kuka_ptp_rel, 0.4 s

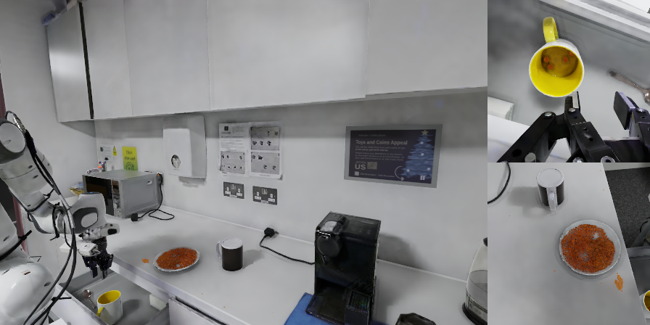R joints 7 -17 37 -161 19 147 5, 280 240 -21, 0 0 -100, -37 93 0, 42. Camera -101 -767 552, 80 58 -14, 59 -81 -2

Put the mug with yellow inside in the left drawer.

PTP_REL {A1 0.36, A2 -0.83, A3 -0.53, A4 0.17, A5 -0.10, A6 -1.07, A7 0.11}
GRIP(42.3)
